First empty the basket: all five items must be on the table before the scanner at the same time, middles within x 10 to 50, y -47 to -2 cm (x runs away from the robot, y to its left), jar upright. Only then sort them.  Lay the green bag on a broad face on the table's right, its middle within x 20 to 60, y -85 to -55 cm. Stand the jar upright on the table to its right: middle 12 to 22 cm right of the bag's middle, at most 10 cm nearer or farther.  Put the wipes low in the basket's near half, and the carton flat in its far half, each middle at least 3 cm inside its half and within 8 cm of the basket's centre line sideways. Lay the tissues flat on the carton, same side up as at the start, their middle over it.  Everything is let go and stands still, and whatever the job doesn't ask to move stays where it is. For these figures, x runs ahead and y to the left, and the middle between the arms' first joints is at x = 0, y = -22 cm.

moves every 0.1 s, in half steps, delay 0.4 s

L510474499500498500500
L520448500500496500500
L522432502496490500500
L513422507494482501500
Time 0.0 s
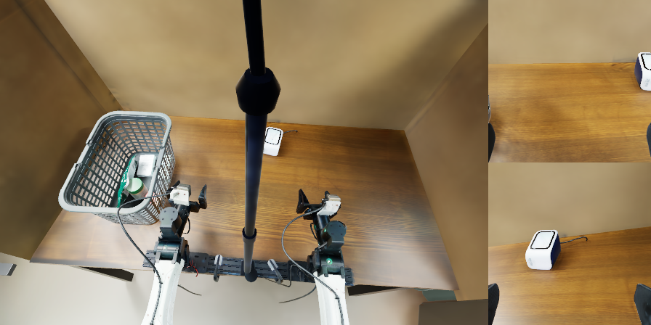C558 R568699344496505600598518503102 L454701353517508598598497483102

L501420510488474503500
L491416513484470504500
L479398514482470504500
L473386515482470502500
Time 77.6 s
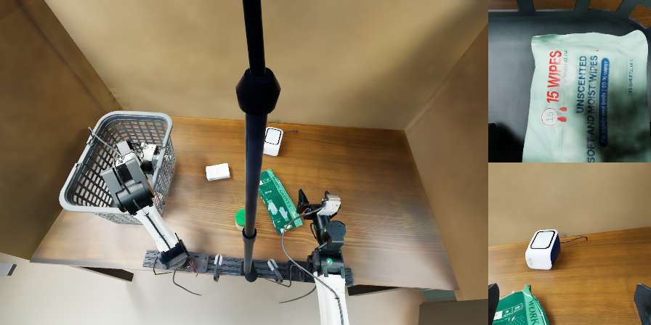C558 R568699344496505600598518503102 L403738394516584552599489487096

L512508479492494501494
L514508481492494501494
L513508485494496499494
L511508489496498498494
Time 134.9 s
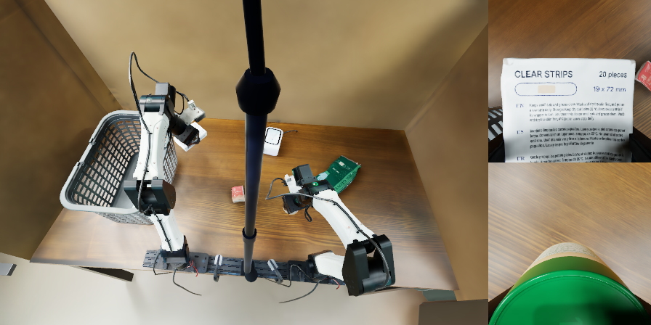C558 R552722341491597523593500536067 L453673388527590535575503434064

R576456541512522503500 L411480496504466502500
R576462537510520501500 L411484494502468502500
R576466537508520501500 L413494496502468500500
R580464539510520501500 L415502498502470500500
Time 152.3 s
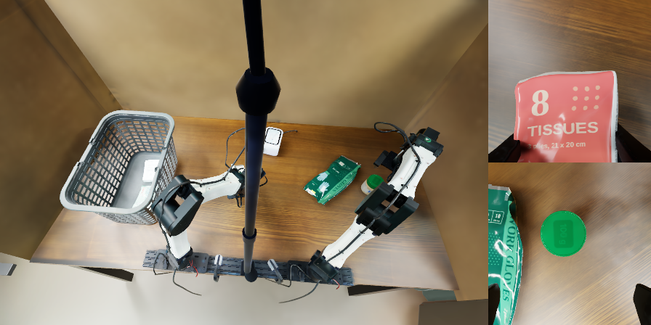C558 R644697363519596521574500433101 L496731361490591540599504515050

L431366533511508491500
L427364533511510493500
L423364531511512493500
L420366530514512495500
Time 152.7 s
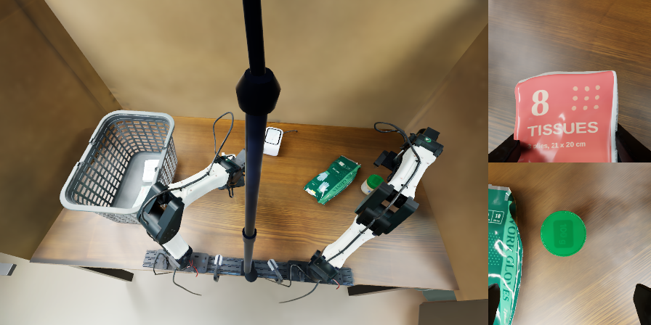C558 R644697363519596521574500433101 L486715364489591540598504517050

L416368528512514495500
L414370526512514495500
L412376528512514497500
L412390528510516499500
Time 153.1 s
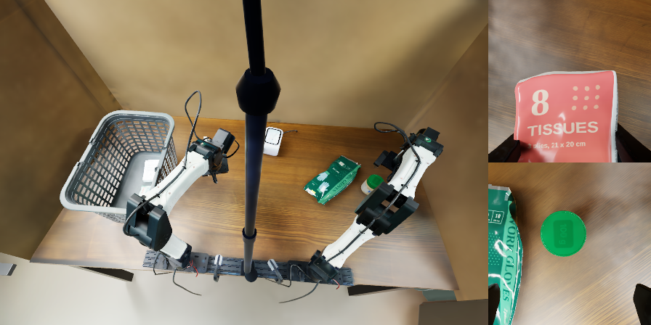C558 R644697363519596521574500433101 L472697369490591540598503518050

L424418527506516499500
L432438525504516500500
L440446522504516500500
L436456522506514497500
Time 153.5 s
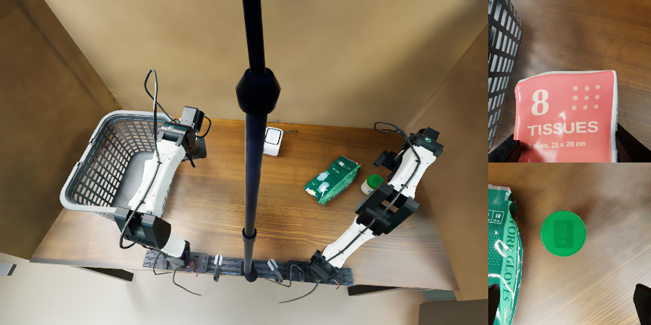C558 R644697363519596521574500433101 L454677373491590543598501518050

L432464523506514497500
L430472521504512498500
L432484521504514498500
L432496523504512498500
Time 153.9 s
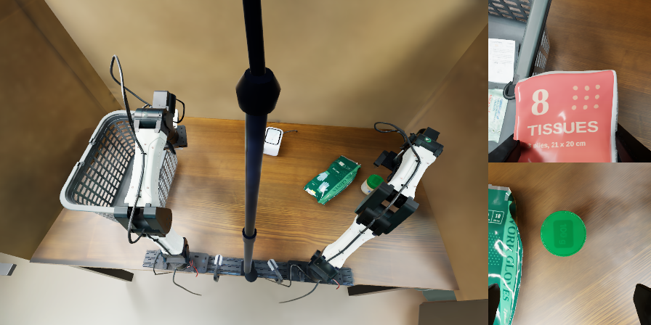C558 R644697363519596521574500433101 L440668376491590542599502516050

L432504521502512498500
L438518520502512498500
L442530520504512498500
L446538521504510498500
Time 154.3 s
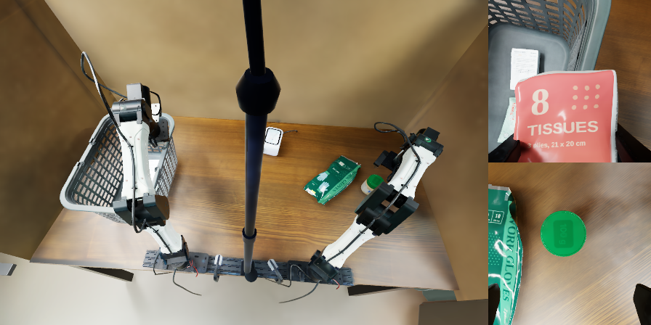C558 R644697363519596521574500433101 L426667380492591542599502515050

L455558516502510496500
L462572518500508496500
L465576513500508496500
L469572513502506496500
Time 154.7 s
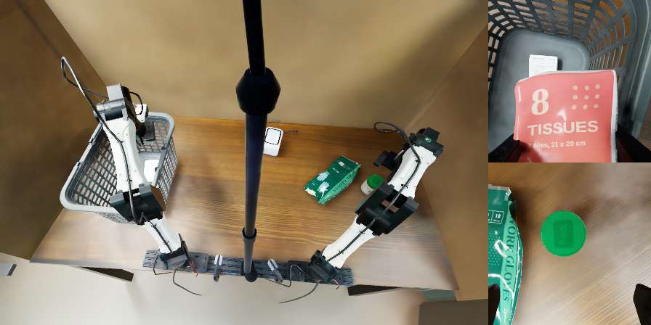C558 R644697363519596521574500433101 L413671382492591541599502514050

L471576513502506496500
L475576510502506496500
L479580510502506496500
L479582510
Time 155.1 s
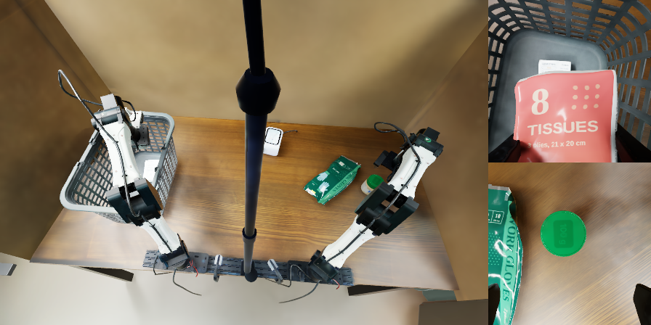C558 R644697363519596521574500433101 L405683385493591541599502513050

L481586508
L486588505
L490588505
L494588503
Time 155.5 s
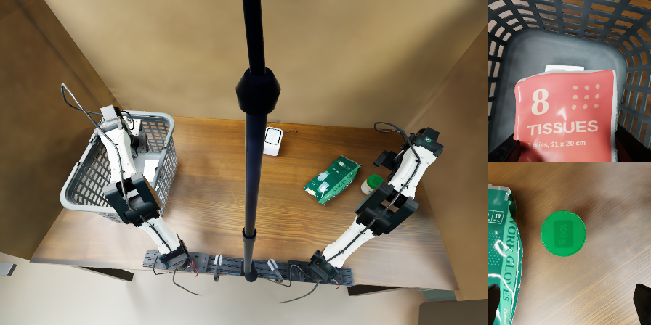C558 R644697363519596521574500433101 L400695388493591542599502512050

L498584502
L502576498
L504562498
L504550498
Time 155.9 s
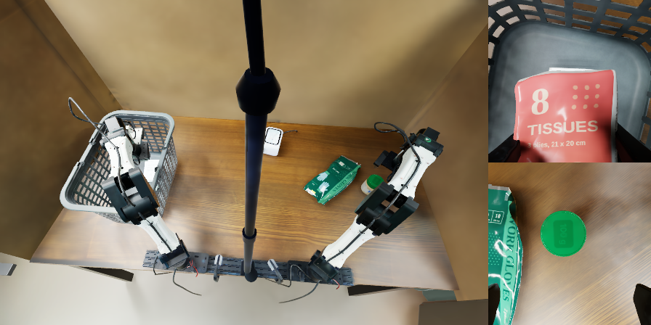C558 R644697363519596521574500433101 L396710389493591542599502512050

L504540500
L504530500
L504526500
L504524500
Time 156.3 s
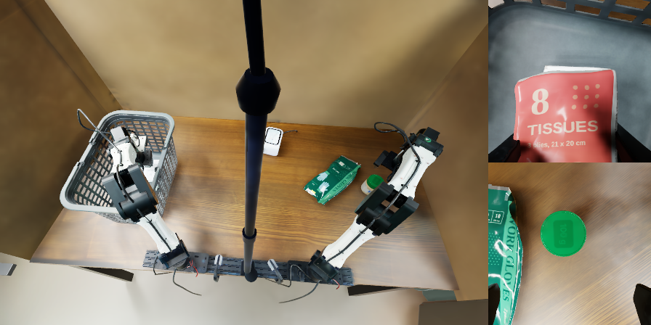C558 R644697363519596521574500433101 L395722389494591541599502511050

L504524500
L506524497
L504524500
L504522500
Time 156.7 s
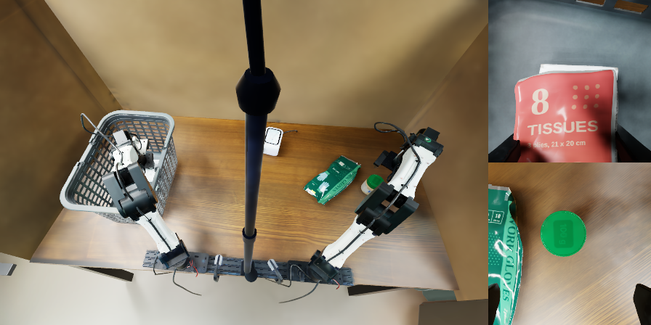C558 R644697363519596521574500433101 L395726389494591541599502511050

L504518500502502498525
L504512498502502498525
L504506500502502498513
L504504500
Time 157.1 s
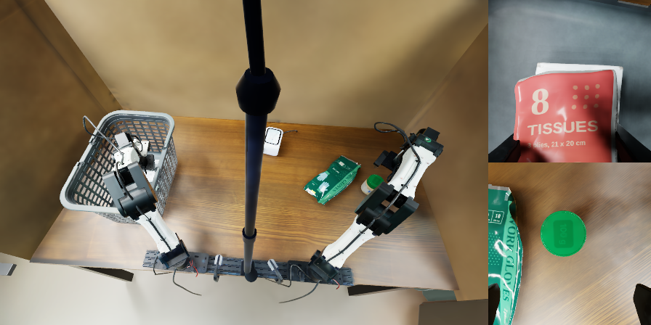C558 R644697363519596521574500433101 L395729389494591541599502511050

L504504500
L504504500
L504504500
hold
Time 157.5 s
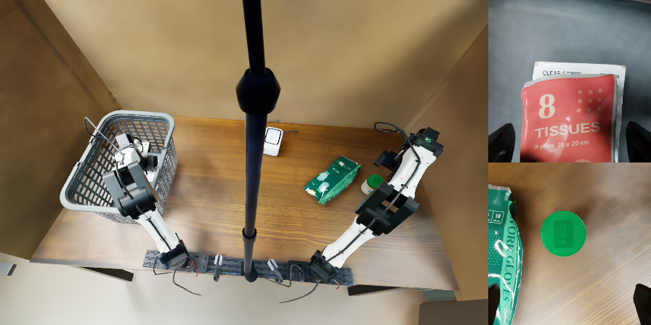C558 R644697363519596521574500433101 L395731389494591541599502511074

hold
hold
hold
L493474509504498502500
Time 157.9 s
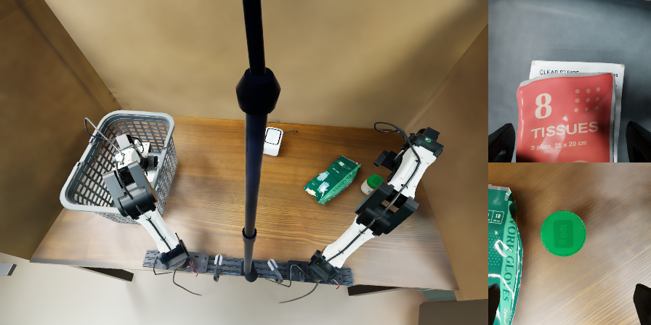C558 R644697363519596521574500433101 L396731389495591541599501511074

L488448517508498503500
L488428517508498503500
L488408521511498505500
L488392519511500507500
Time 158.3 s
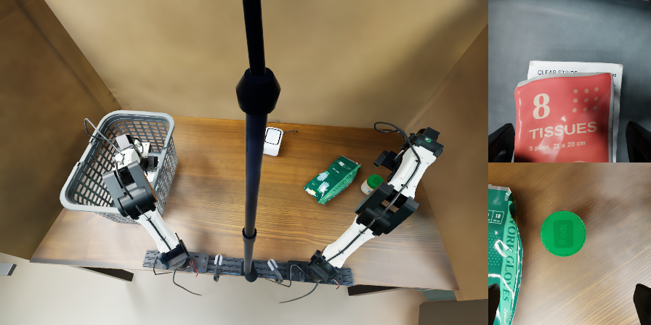C558 R644697363519596521574500433101 L396731389495591542599500510074

L489380515513500507500
L487362509515500509511
L484354504517502510511
L481350488519504514516
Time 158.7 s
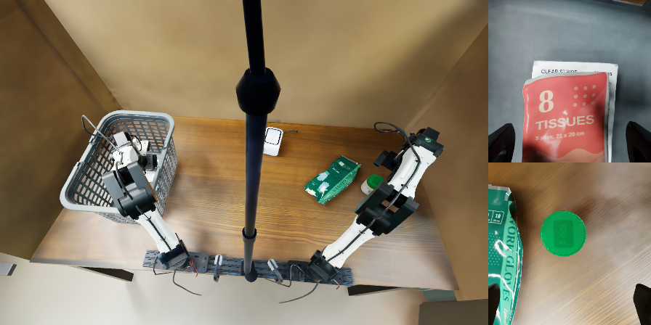C558 R644697363519596521574500433101 L396727389497592539599499511074

L479350472519506514512
L477348452520510516512
L474346442520512518507
L475354428520516518500
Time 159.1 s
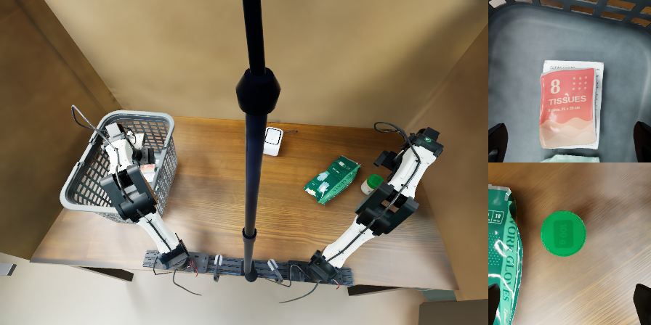C558 R644697363519596521574500433101 L395714387497592540599499510087

L478362420520520518500
L486390435516520517500
L494412458515518515500
L502440484511514511500
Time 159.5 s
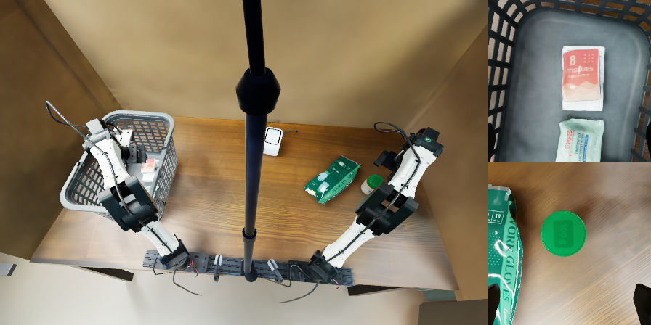C558 R644697363519596521574500433101 L392697377495590543600502508101

L505454493509510509500
L506458499509506509500
L506458499509502507500
L506458499509502507500
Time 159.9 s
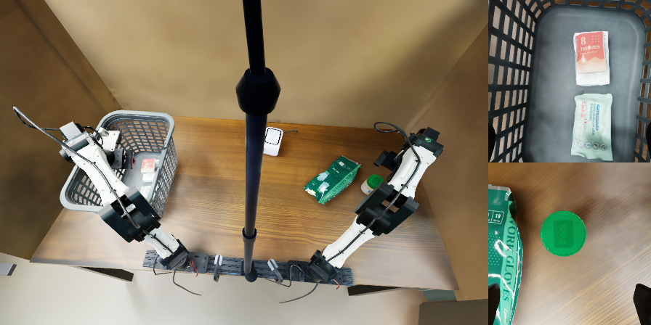C558 R644697363519596521574500433101 L388685367495588547600505502101

L504458500509500507500
L504464498509500505500
L504476498504500504500
L504490500
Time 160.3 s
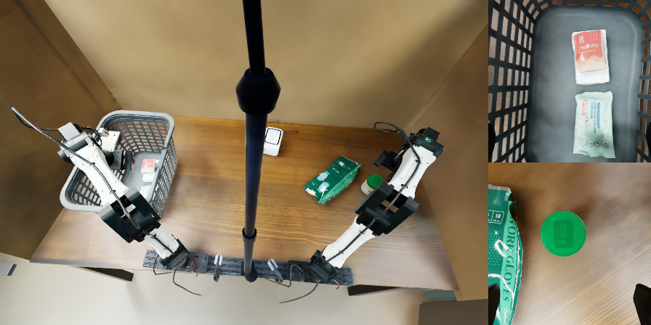C558 R644697363519596521574500433101 L388685366495588547600506499101

hold
hold
hold
hold
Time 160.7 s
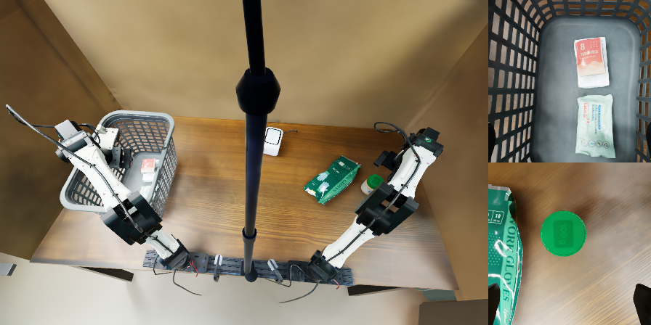C558 R644697363519596521574500433101 L389679366493586551600509499101

hold
hold
hold
hold
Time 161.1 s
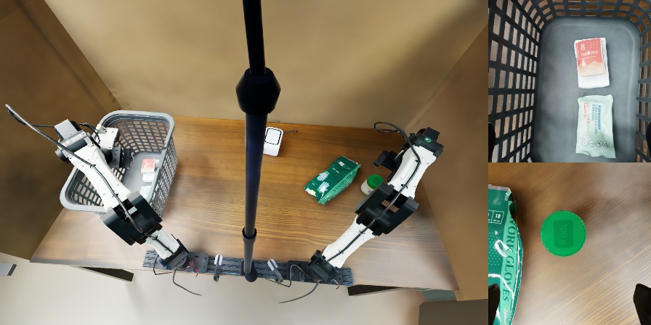C558 R644697363519596521574500433101 L389679366493586551600509499101

hold
hold
hold
hold
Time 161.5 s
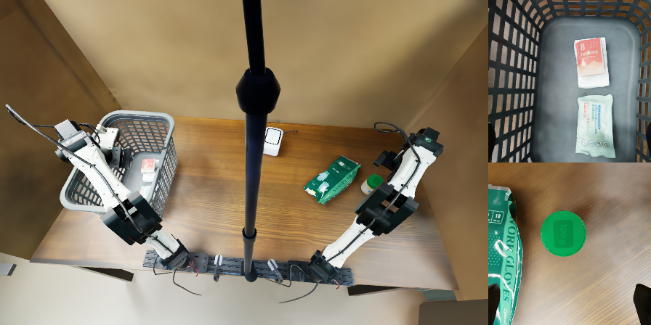C558 R644697363519596521574500433101 L389679366493586551600509499101

hold
hold
hold
hold
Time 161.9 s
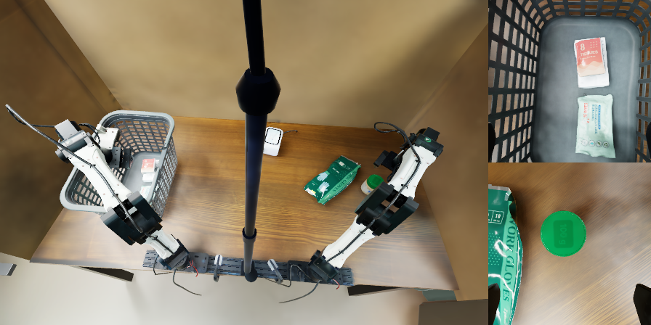C558 R644697363519596521574500433101 L389679366493586551600509499101

done
